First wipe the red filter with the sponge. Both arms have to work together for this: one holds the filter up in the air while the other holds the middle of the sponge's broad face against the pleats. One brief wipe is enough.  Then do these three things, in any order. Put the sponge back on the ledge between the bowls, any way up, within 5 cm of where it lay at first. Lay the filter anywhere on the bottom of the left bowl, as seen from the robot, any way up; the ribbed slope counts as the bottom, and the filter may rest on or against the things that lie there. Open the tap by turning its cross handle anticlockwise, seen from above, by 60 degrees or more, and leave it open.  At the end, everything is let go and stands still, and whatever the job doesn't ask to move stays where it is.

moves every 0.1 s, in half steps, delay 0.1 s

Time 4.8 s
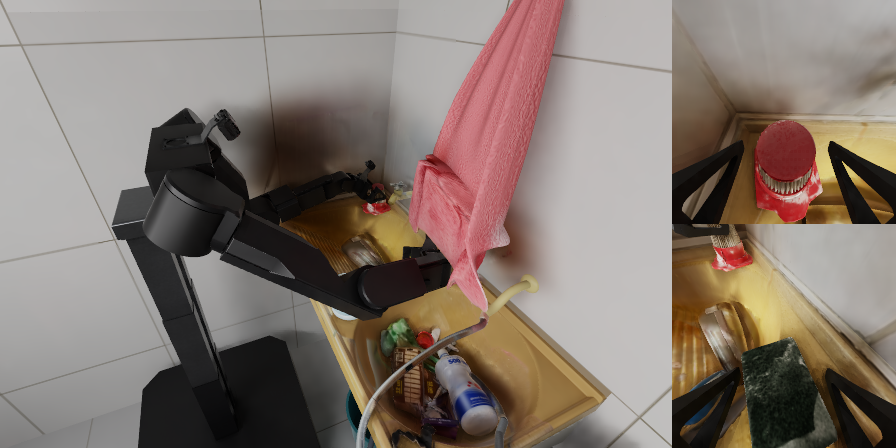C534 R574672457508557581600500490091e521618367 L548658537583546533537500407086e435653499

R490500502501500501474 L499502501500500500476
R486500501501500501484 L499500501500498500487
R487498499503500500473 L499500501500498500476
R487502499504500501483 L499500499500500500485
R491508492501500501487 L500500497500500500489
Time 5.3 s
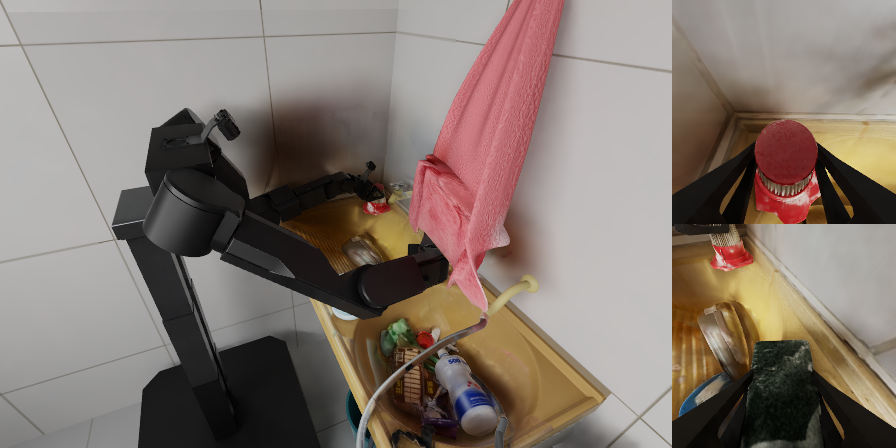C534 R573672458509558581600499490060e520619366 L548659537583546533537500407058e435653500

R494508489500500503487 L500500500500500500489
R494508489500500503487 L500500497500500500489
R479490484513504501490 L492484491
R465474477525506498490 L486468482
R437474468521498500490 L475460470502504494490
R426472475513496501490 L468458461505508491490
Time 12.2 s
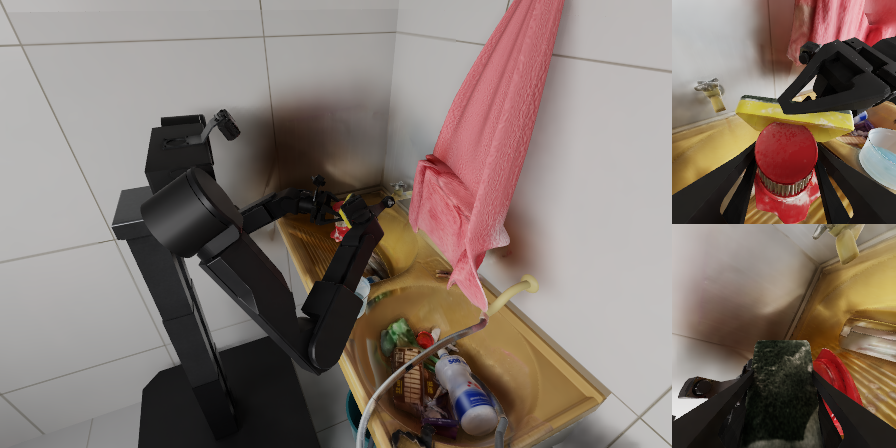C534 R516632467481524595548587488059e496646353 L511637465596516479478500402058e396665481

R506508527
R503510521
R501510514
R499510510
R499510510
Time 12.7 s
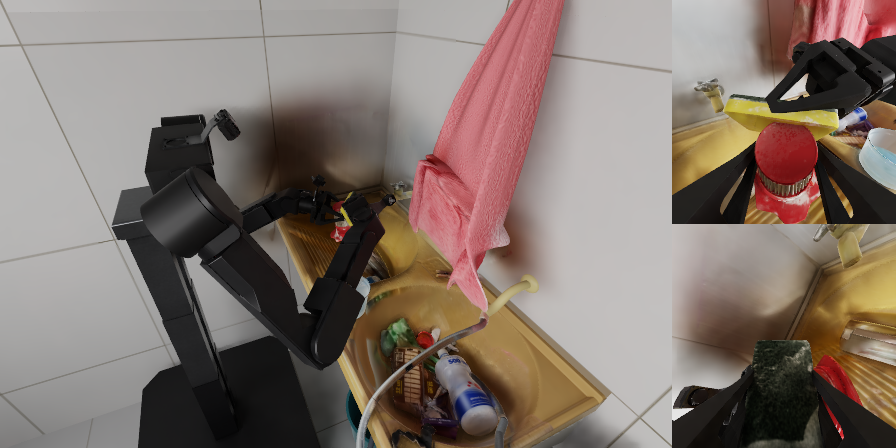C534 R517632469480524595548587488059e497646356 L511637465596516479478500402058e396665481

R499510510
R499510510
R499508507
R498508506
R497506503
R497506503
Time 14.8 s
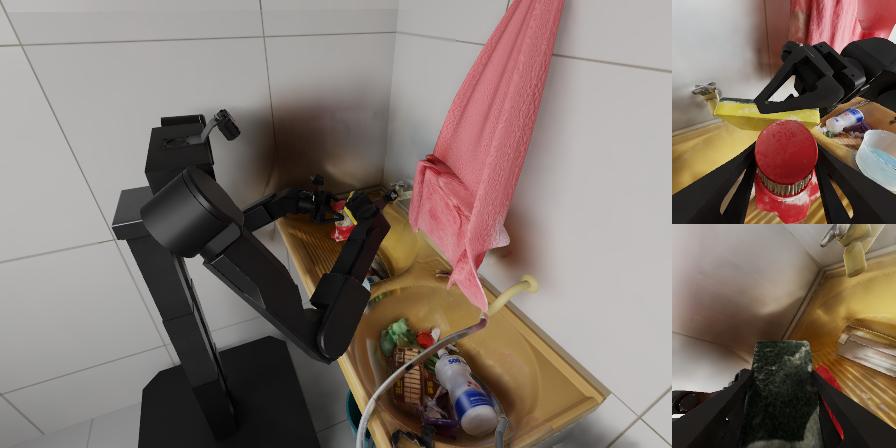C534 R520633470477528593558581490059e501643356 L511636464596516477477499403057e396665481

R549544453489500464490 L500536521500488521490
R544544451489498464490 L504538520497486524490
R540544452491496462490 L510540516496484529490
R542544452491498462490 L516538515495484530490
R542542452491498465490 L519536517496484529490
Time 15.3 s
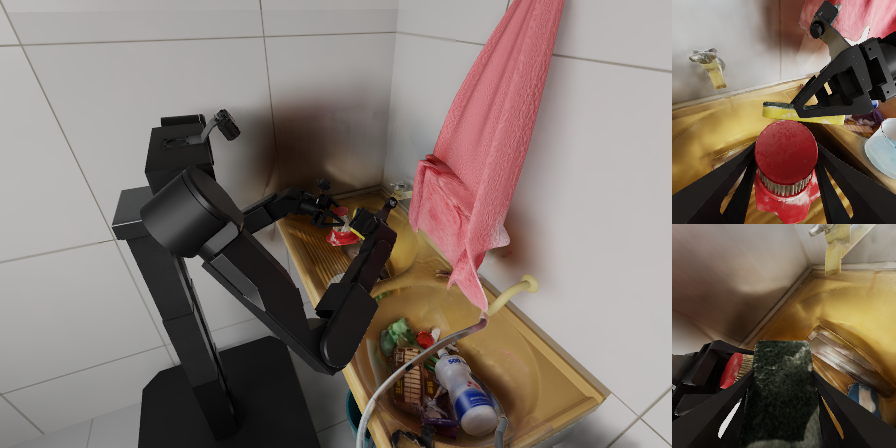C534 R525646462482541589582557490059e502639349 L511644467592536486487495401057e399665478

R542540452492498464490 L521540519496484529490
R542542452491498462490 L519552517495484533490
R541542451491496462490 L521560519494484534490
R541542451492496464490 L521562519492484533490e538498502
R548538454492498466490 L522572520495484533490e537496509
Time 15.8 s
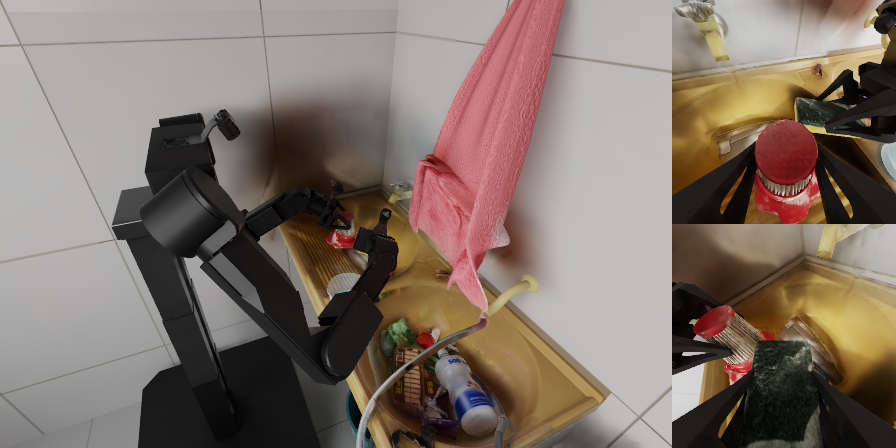C534 R529656455490550586595530494059e503636343 L515650470584554495500491400057e408666474

R551536457492500466490 L521578521498486536490
R568528472497502470490 L519590524497484537490
R582518482501504477490 L521592524495484536490
R599508494502508486490 L517590520494486534490e532494512
R598500507505508491490 L516582522495486530490e530492521
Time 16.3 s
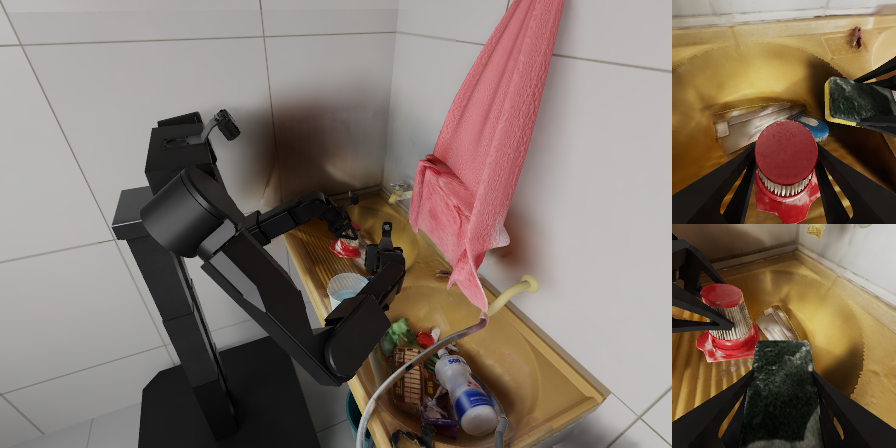C534 R542667450501553585600505496059e506633344 L521666474567574503516490402057e417665475

R586496517508508494490 L511574518499492526490
R586498517507508495490 L506574524499490526490
R587502513505508497490 L502574525499488526490
R594498514505510497490 L504568522497488524490e522492520
R592502514501510496490 L507570519496490523490e523490523
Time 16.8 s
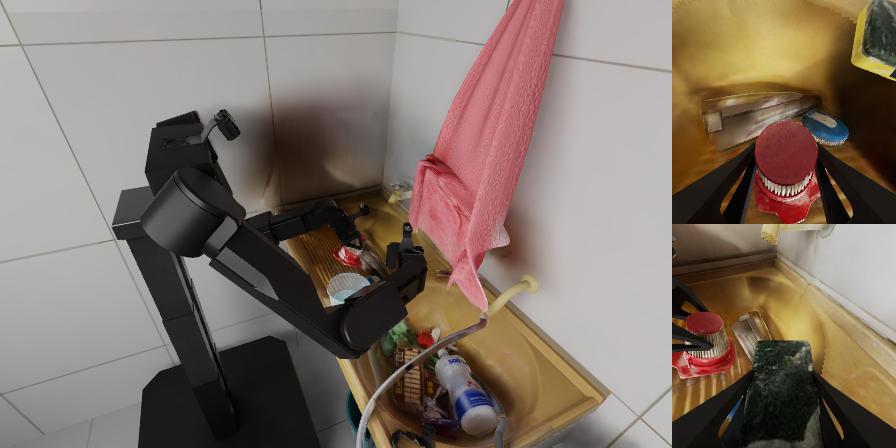C534 R557668456504548587600502494059e513629353 L524677476556583506522492403057e423664477

R589508514496508499490 L510572516499494523490
R566504507497508500490 L497562524500492518490
R554510502489508501490 L496556520499494513490
R542524497477506501490 L497552516498494509490
R535510499486506501530 L494546516499494510529e502496515
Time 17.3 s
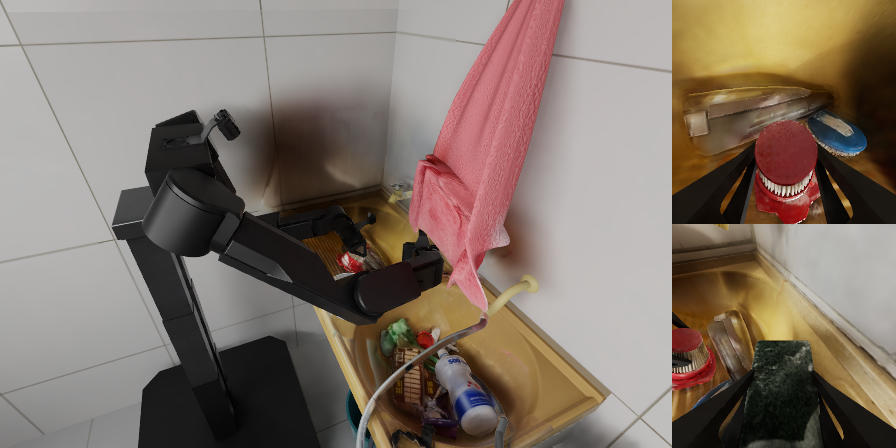C534 R571672461507555583600500492059e520621367 L527686477549587507525494403057e427662479

R522500496496504499530 L491534513498496509529e501496517
R515500484500504500522 L491522516502498507522
R515500484 L488524516499496507500
R512496487 L487524515498496509500
R513494488 L487524515499496510500
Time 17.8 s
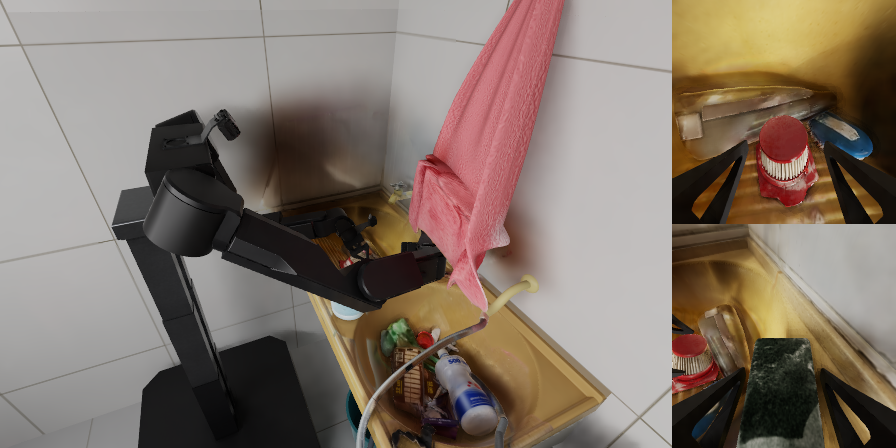C534 R572673462507558581600500491087e521618372 L528688477549587507525493404085e428662480

R500500500500500500500 L500500500500500500500
R500500500 L500500500500500500500
hold
hold
R501488496507500498500 L499468501502500491500
R501478490513500498500 L496438502506500481500
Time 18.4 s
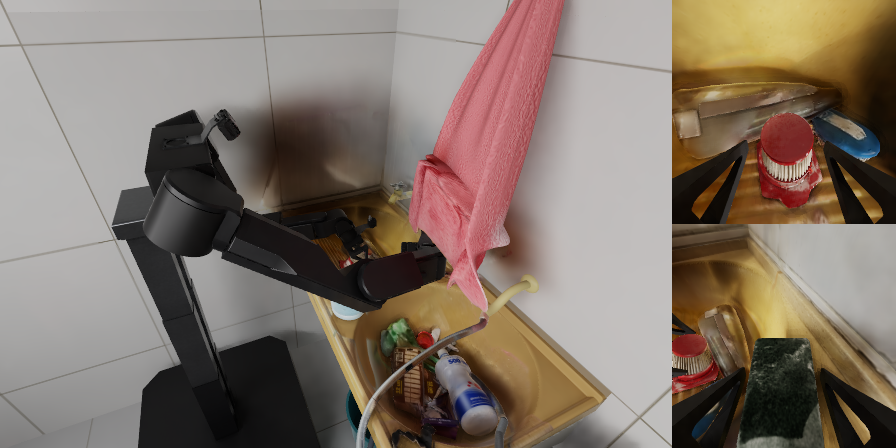C534 R572673462508557582600500491087e521619370 L527689478547588507526493404085e427662481

R500474484515500498500 L493416505510502474500
R494480473514502499505 L492416503507504474500
R487484470514504499505 L490428502507504477500
R484482470515504498500 L495428503507504477500
R478482462513506498500 L499428504507506477507e489496528
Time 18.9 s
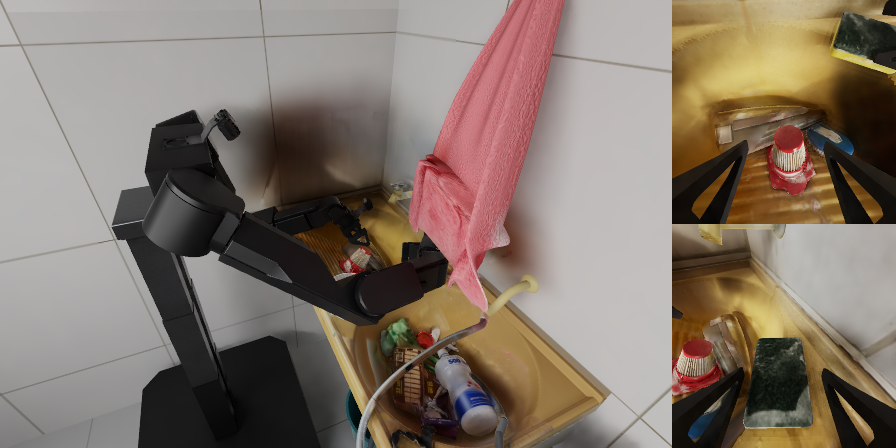C534 R572668456511548587599500488091e518622361 L529669480565575512523495403085e425662484

R476482458510508498500 L502428510504508477507e492492533
R467482455511508496500 L507424514507510477500
R464486450510510498500 L514412515507508474505
R457486446507512498500 L518406516507508471505
R458486447505512497500 L515414519505506473500
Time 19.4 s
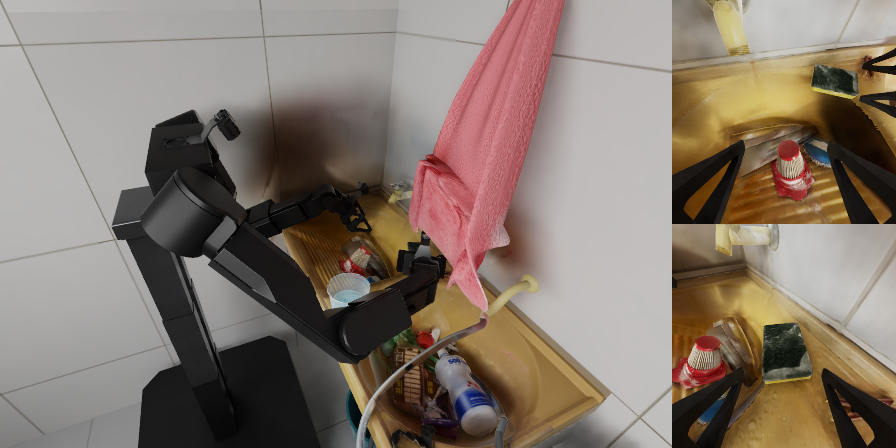C534 R568667444522542588597500475091e510629346 L531653482578561509514497401095e425660489

R465484467505504497500 L505442515503502484500
R470484476504504498500 L504452511503502487500
R477486477504506498500 L506454508502504486500
R471492472501506499500 L506452511502504486500
R476498473 L504456511503502487500
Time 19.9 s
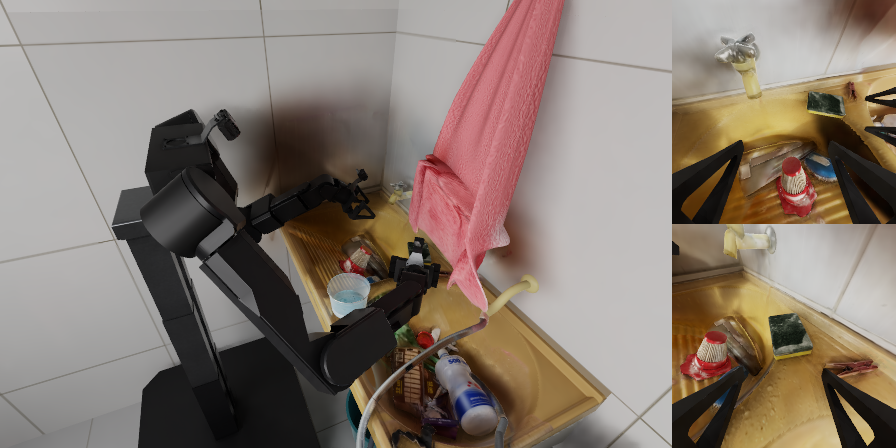C534 R563666437528541587595500469091e503633336 L534644484584553508511498401095e427658493

R478488483503502500500 L502464507502502489500
R484488485 L500470506501502493500
R485492487501502499500 L499472507501502493500
R486496485501504499500 L500468506502502491500
R484494485 L500472506501500493500
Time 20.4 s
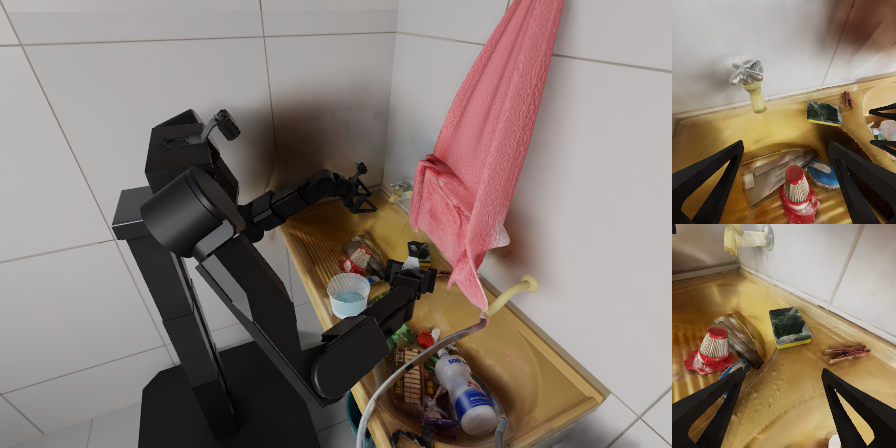C534 R560666433532541586594500465091e499634332 L535638485588548507508500400095e428657495

R484494485501502499500 L500472506501500493500
R488494489 L499476504501500493500
R491494495 L497482500
R493496499 L496488502
R494496498 L496490502
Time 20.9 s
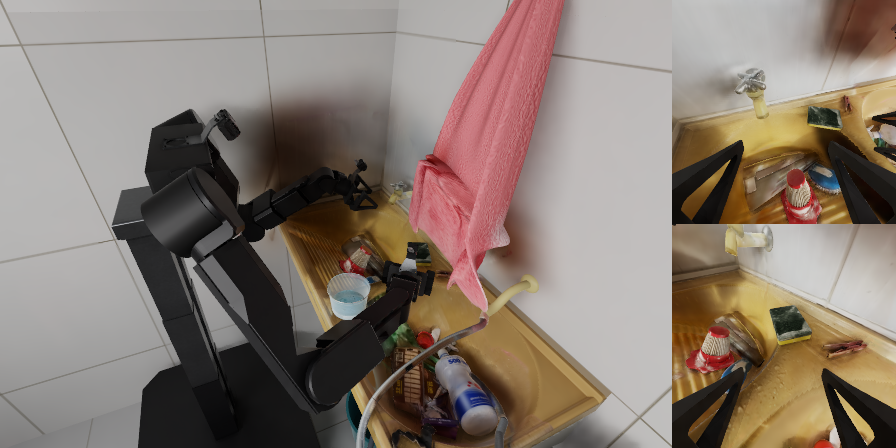C534 R559665432533540585593500464091e497635330 L535636486589546507508500400095e428657496

R494494498 L496490502
R494494498 L496490502
R496498496 L497492500
R498500496 L497496500
hold
hold
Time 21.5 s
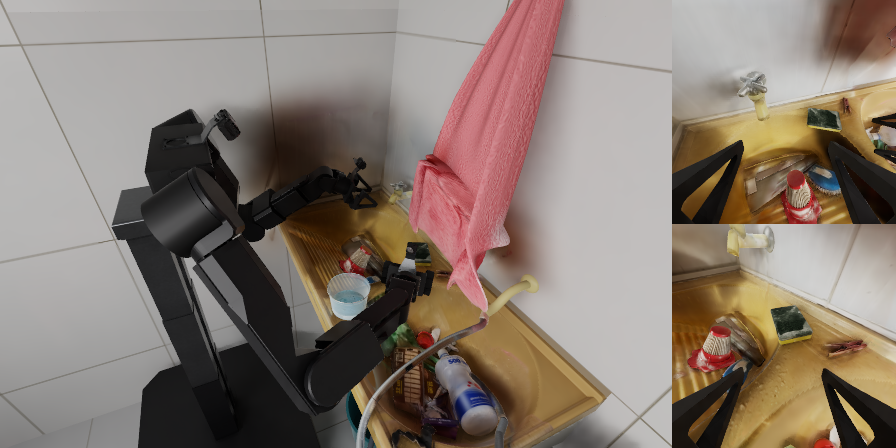C534 R558665432533540585593499464091e497635329 L535634486589544508508500400095e428657496

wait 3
L504502501499502501500e501498501
L512506508502506504500e507496504
L524510518505510507500e516490509
L537516533505512510500e528484514
L547524544505514515500e535480518
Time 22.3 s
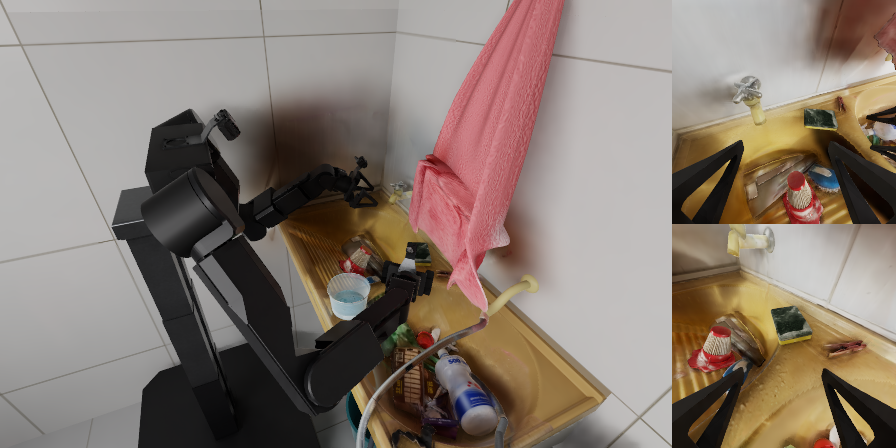C534 R558665432533540586593499464091e497635329 L537634486590545501500502400095e430656497

L547526549504516517500e541476517
L547520552501520514500e542474519
L544516552498522511500e544472520
L540510554496522510500e544470520
L533502550493524507500e544468520
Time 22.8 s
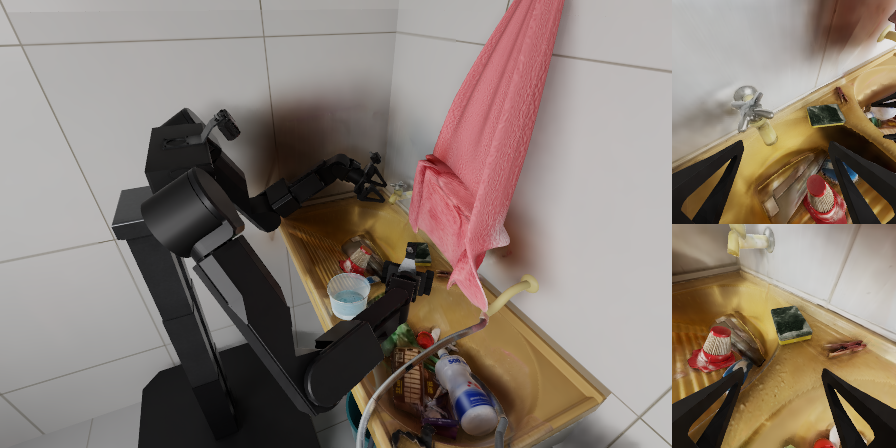C534 R558665432533540586593499464091e497635329 L546635494584551483478505403095e438650501

L528494546492524503500e541468517
L522492541492522501500e538470515
L516492533493518499500e532474512
L512492526493516499500e526478510
L510494519494512498500e520482507
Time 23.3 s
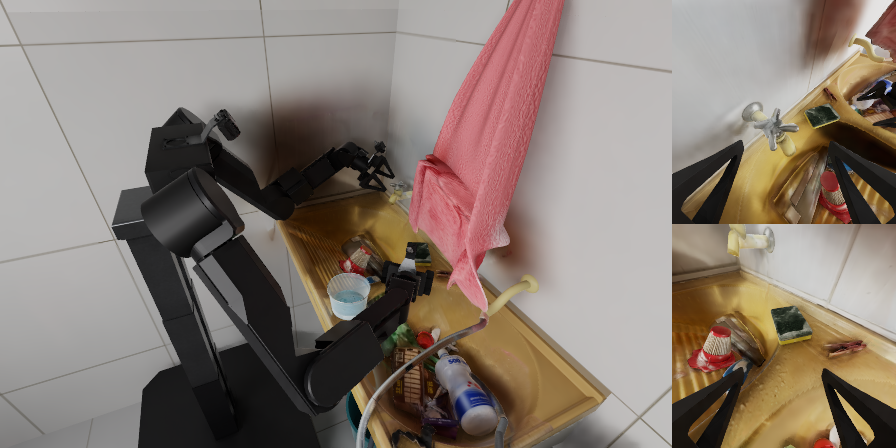C534 R558665432533540586593499464091e497635329 L550629501579548463456503410095e447644505

L510498516494506500500e514486505
L506508508e506494502
L506510502
L504510501
L504508501
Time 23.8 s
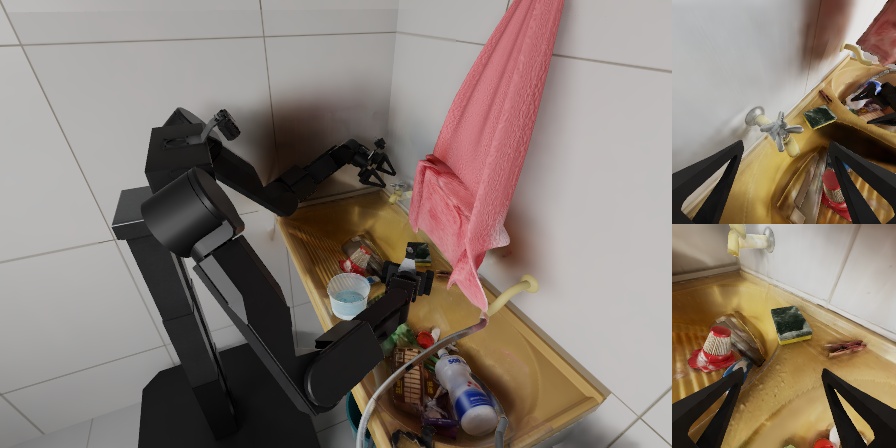C534 R558665432533540586593499464091e497635329 L551628503578546458452502412095e449642505

L504508501
L504506501
hold
hold
hold
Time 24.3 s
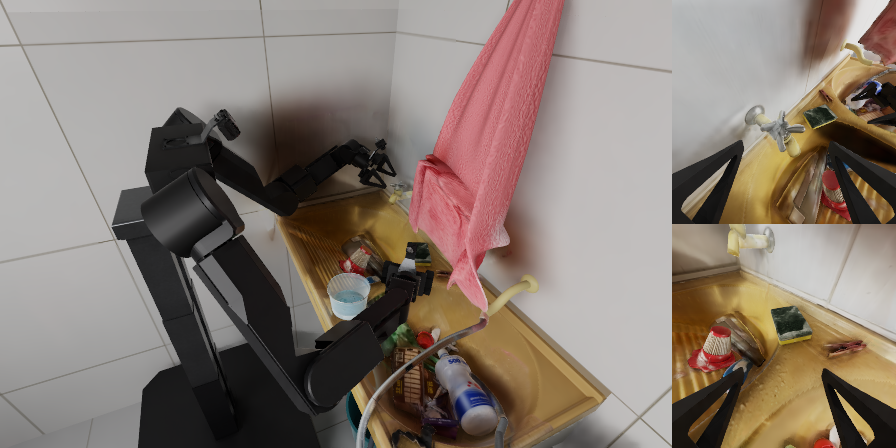C534 R558665432533540586593499464091e497635329 L551629504578547458452501412095e450641506

hold
L515506495501504501500
L532512491503510503500
L536512489502510504500
L533516489503508505500
L522520490502504504490
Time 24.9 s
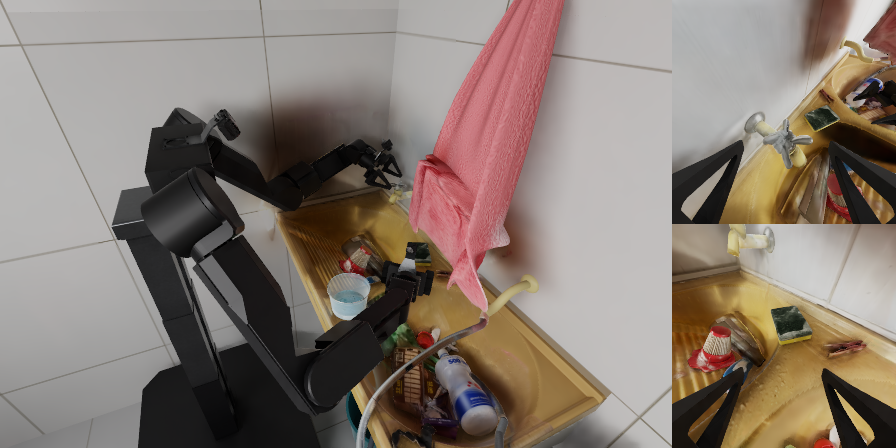C534 R558665432533540586593499464091e497635329 L557630503575548456448503415095e454637507

L519520487499502504490
L511512488499502501460
L505506491499502501461
L501500496500500500474
L504502498499498501484
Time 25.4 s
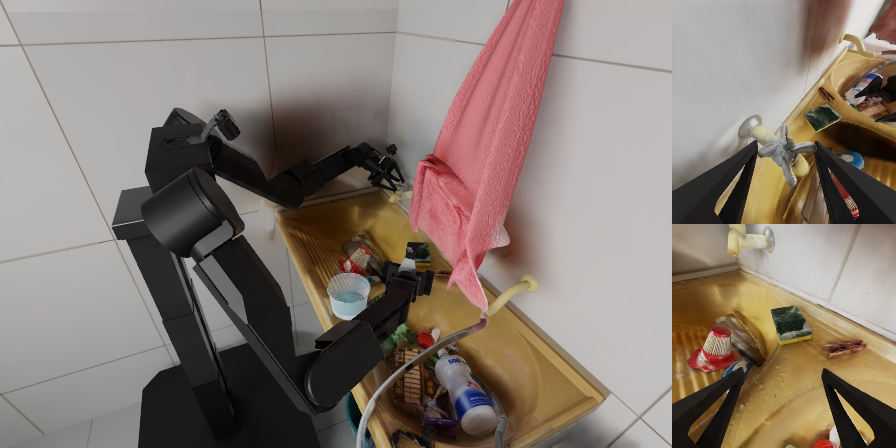C534 R558665432533540586593499464091e497635329 L559632501574550454446503416063e455635508

L504500498499498501484
L503502500499498501484
L503500500499494501490
L503500500499490501490
L504500501497484500490
L503502503497480500490
L503502503496476502490
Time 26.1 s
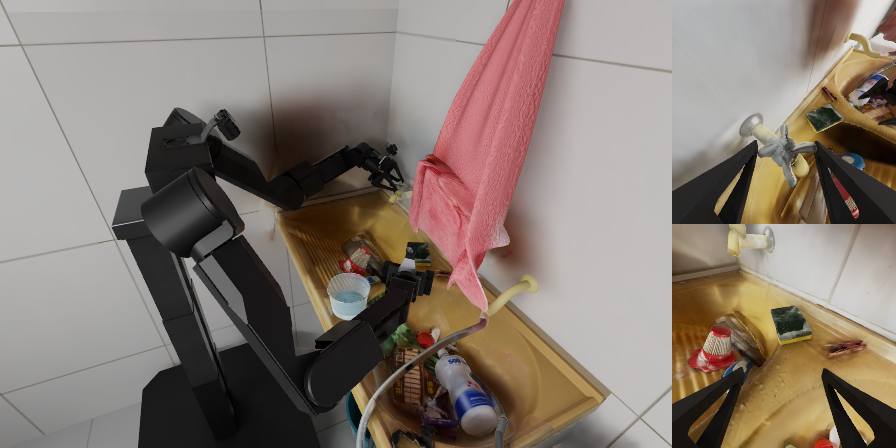C534 R558665432533540586593499464091e497635329 L559632501575551458450502413063e455637506

L503502503496472502490
L503502503494468500490
L503502503494464500490
L504502504494460500490
L504502504494458500490
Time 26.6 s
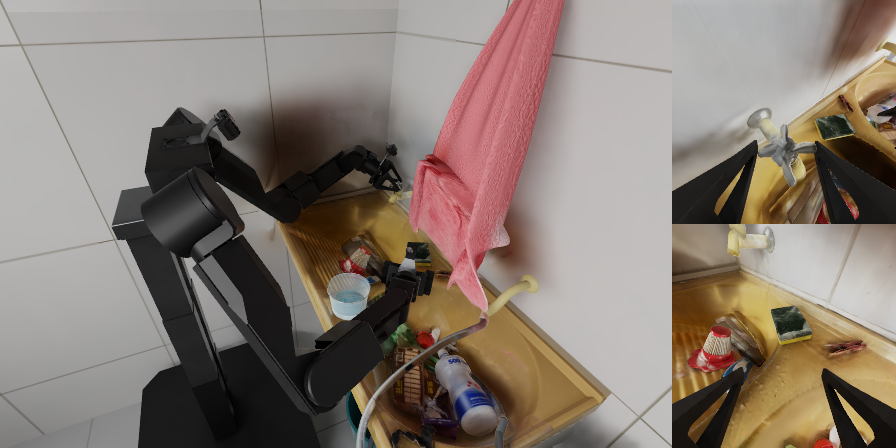C534 R558665432533540586593499464091e497635329 L559632502583551478474499403063e453644496

L504502504494458498490
L504502501494460498490
L506502500493462499490e499512465
L506502500494462500490e501506474
L500500500500500500490
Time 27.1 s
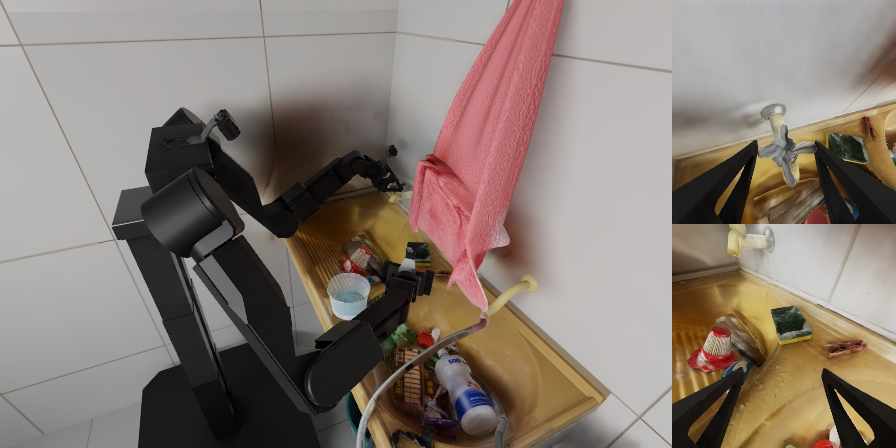C534 R558665432533540586593499464091e497635329 L559633502584553508512495401063e453649483

L500500500500500500490
L501500508500494503490
L500500506500492500490
hold
Le501502493
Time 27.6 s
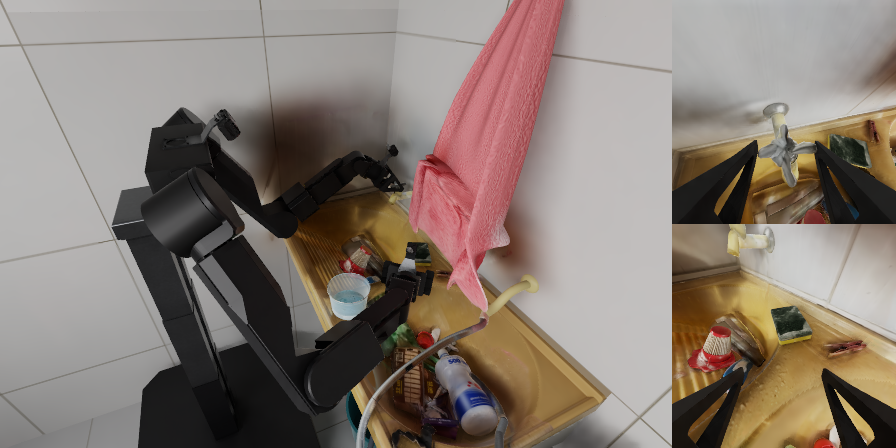C534 R558665432533540586593499464091e497635329 L559632502584554508513495401063e454649483

L500500503499496499490
L500500503499492499490
L500500503499488499490e495500512
L501500501499486499490e495500514
L499500504499484499490
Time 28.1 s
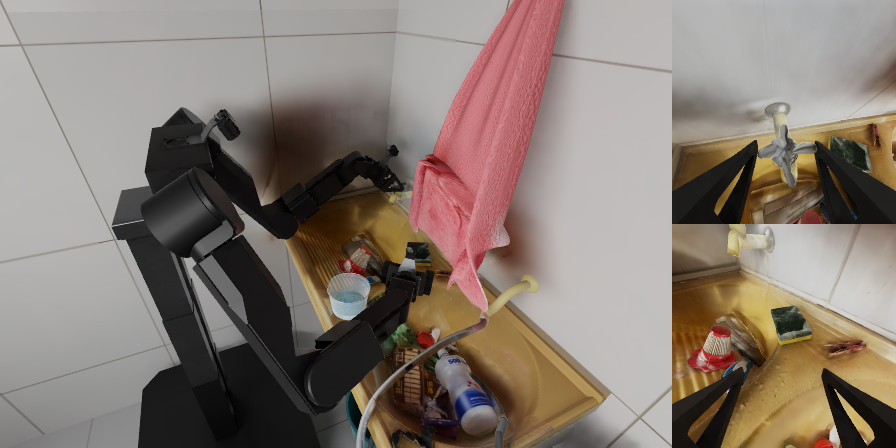C534 R558665432533540586593499464091e497635329 L559633502583554512518494402063e454649482

L499500501499480499490
L500500503499474499490
L500500503499472499490e507496495
L500500503499470499490e509494502
L500500503500470500490
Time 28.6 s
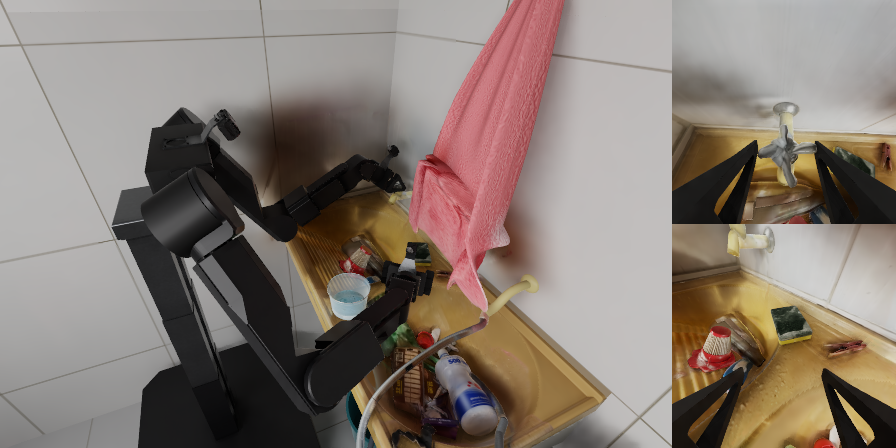C534 R558665432533540586593499464091e497635329 L559633503579555529539492408063e456648479

L500500503497468503490
L500500503496468502490e524484491
L501498501497474500490e519482512
L502498504500482500490
L500498503500492500536
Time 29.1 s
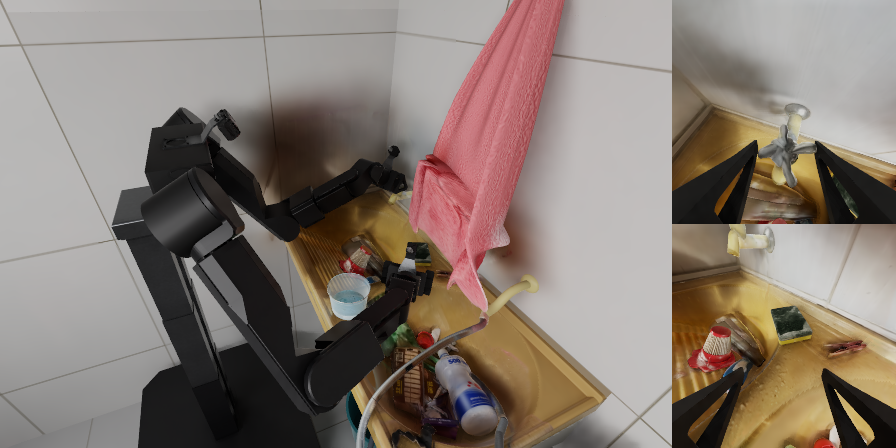C534 R558665432533540586593499464091e497635329 L559633503568556548563490423063e460645477

L501500501500496500536
L501500501500498500528
L501500499500500500508e502498507
Le501498508
hold
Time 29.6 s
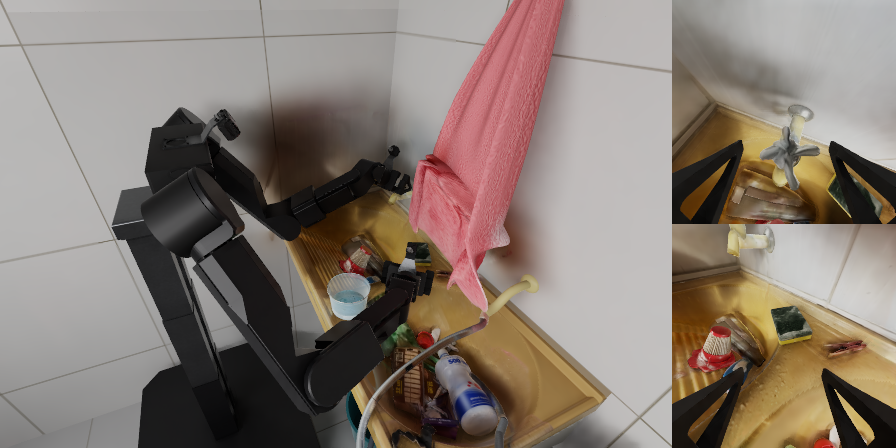C534 R558665432533540586593499464091e497635329 L559633504567556549564490424097e461645477

hold
L478488483506506502500
L455478466512510505500
L463474475511508499500
L457494476507510495500e462520534
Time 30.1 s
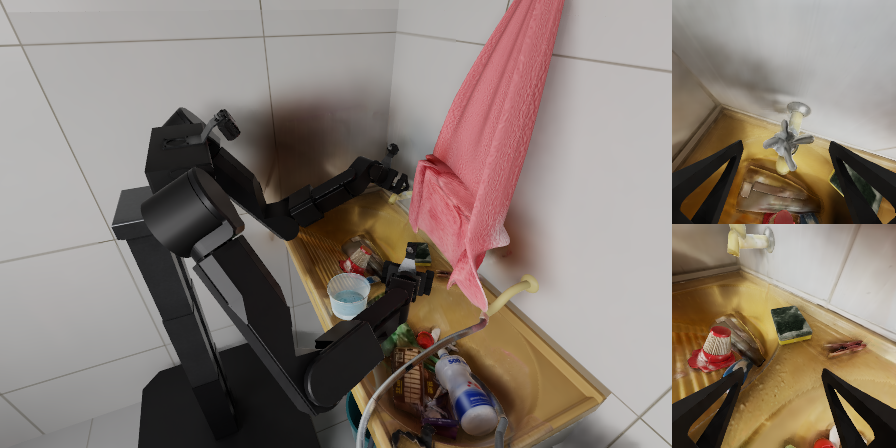C534 R558665432533540586593499464091e497635329 L555628500568554549561496421097e459646480

L453502480510510495500e454522543
L448498483514512493500
L466502481504508496500
L472500483502506494500
L474504485502508494500e469512520
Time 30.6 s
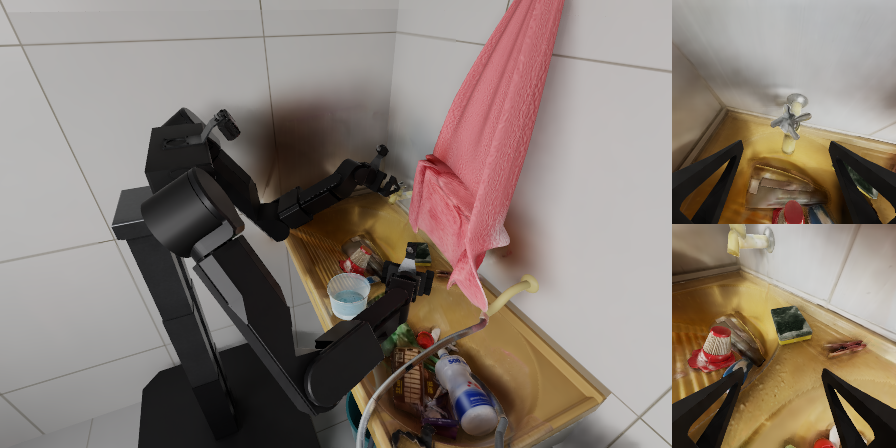C534 R558665432533540586593499464091e497635329 L548627497573549548555499417097e452649486

L468512485502508494500e463514526
L470510492505506497500
L474506487501508496500
L476506484501508496500
L475508489501506496500
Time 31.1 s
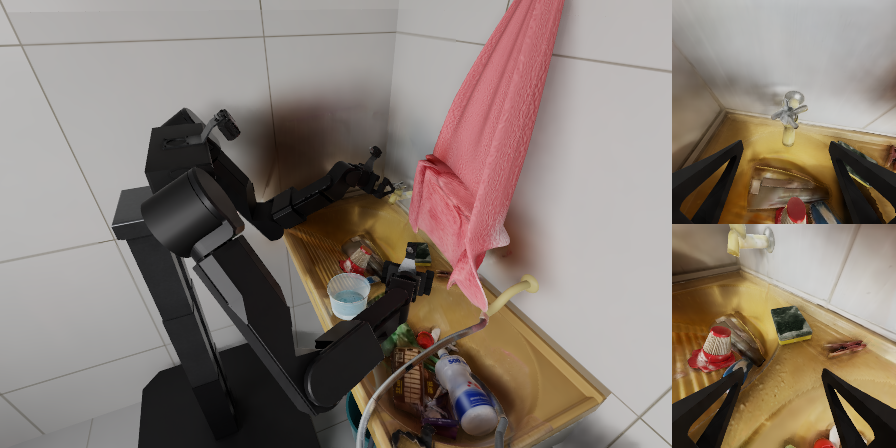C534 R558665432533540586593499464091e497635329 L544628496577545545551500414097e447651489

L477510487501506496500
L481510488
L484510491
L490508494
L490508494
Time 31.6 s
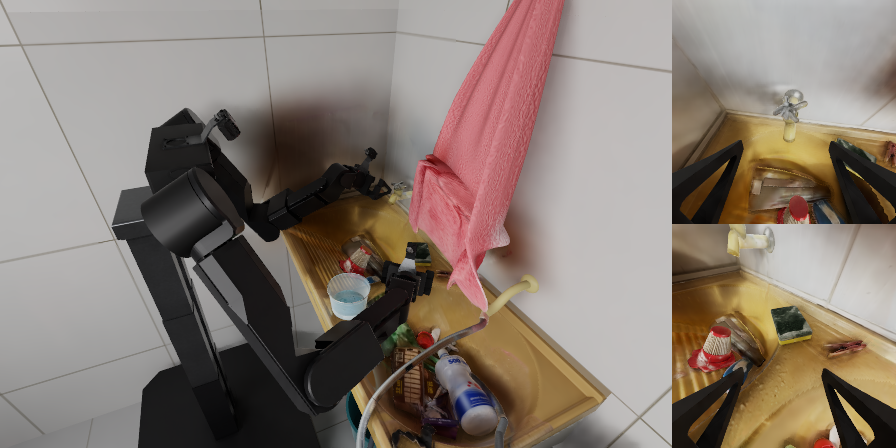C534 R558665432533540586593499464091e497635329 L542628495579543544549500413097e444652490

L491508492
L490508494
L493506493
L497504497
hold
hold
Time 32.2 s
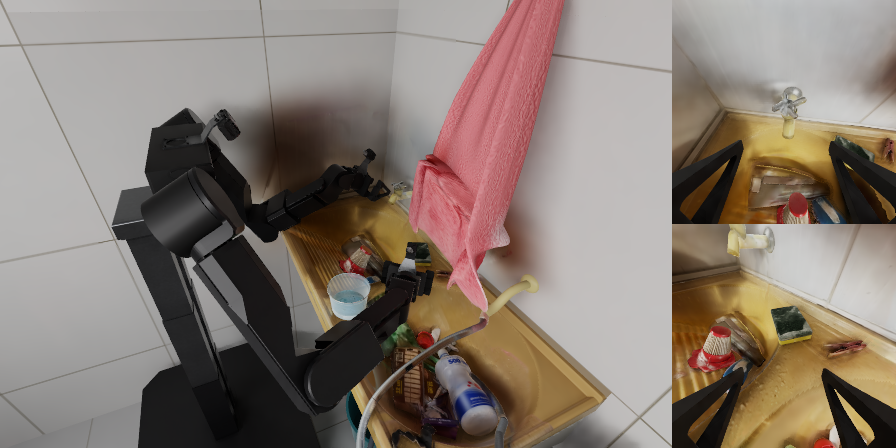C534 R558665432533540586593499464091e497635329 L541629494579543543548499412097e443653490

hold
hold
hold
hold
hold
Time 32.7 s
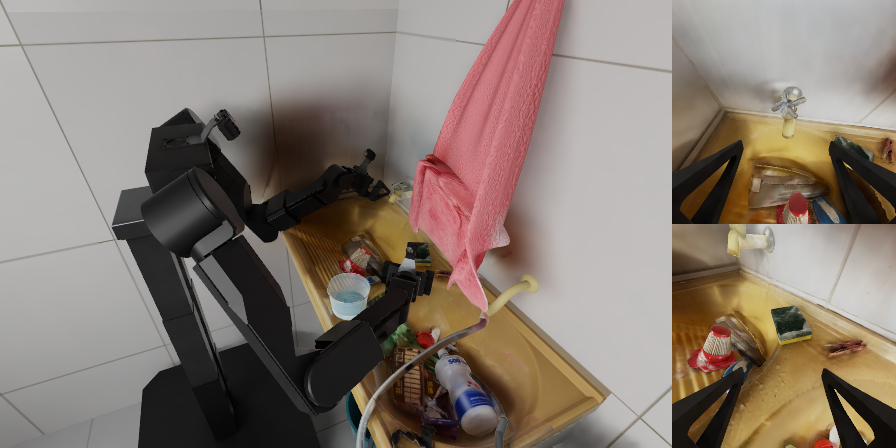C534 R558665432533540586593499464091e497635329 L541629494579543543548499412097e443653490

hold
hold
hold
hold
hold
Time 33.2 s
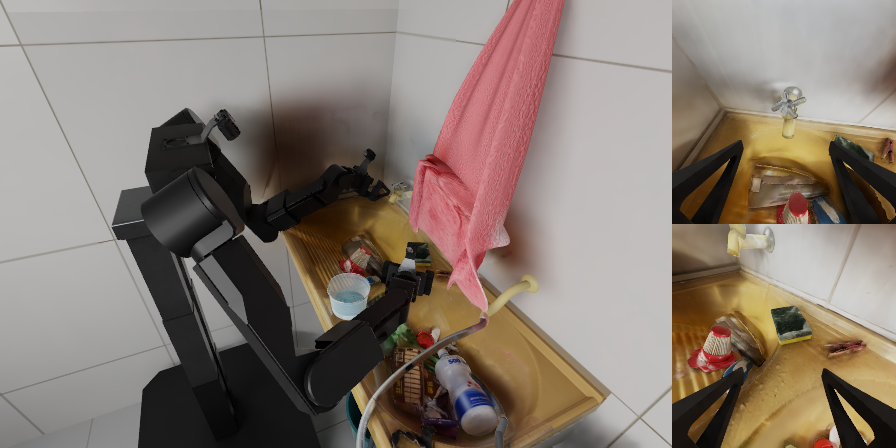C534 R558665432533540586593499464091e497635329 L541629494579543543548499412097e443653490

done
